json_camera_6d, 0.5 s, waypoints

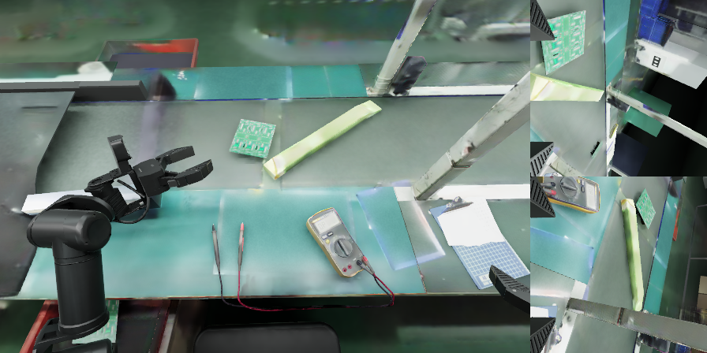R 448 142 475, -32 -36 88, 91 -37 18, 108. L -148 -57 654, 79 -40 46, 60 37 -71, 108. Camera 717, 0 -50 -87
{"right": {"position": [0.448, 0.142, 0.475], "rotation": [-0.256, -0.859, -0.443, 0.913, -0.365, 0.181], "gripper": 0.108}, "left": {"position": [-0.148, -0.057, 0.654], "rotation": [-0.114, -0.839, -0.532, 0.601, 0.368, -0.710], "gripper": 0.108}}

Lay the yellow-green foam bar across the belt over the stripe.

{"right": {"position": [0.448, 0.142, 0.475], "rotation": [-0.256, -0.859, -0.443, 0.913, -0.365, 0.181], "gripper": 0.108}, "left": {"position": [0.016, -0.083, 0.679], "rotation": [0.116, -0.857, -0.502, 0.514, 0.485, -0.708], "gripper": 0.108}}
